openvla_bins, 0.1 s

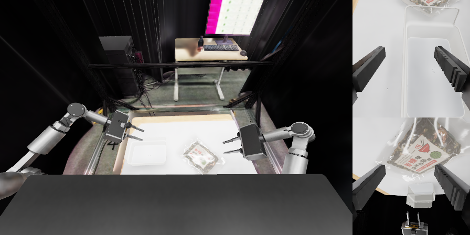R 270 164 655, -63 39 67, -17 77 -61, 55. L -201 100 688, 76 42 50, 3 74 -68, 55. Base. Head 0 52. Camera 738, -1 -62 -79

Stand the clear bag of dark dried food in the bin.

131 126 126 128 128 128 152 128 125 124 128 128 128 152 128 128 128 128 128
